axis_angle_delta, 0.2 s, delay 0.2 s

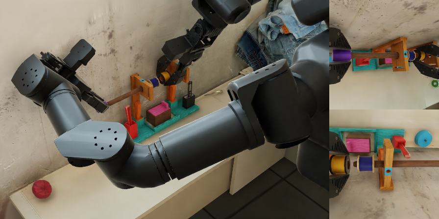R 522 56 178, 50 16 -85, 86 1 50, 36. L 518 296 190, 13 -61 -78, -99 -1 -16, 23. Camera -318 775 904, 60 -51 -61, -65 -76 0

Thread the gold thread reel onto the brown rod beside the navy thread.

right position: -0.2 1.3 -0.1; rotation: -0.01 0.43 -0.90 0.1; gripper: 1.6
left position: 0.0 -1.5 -0.1; rotation: -0.77 0.57 -0.30 0.1; gripper: 0.2
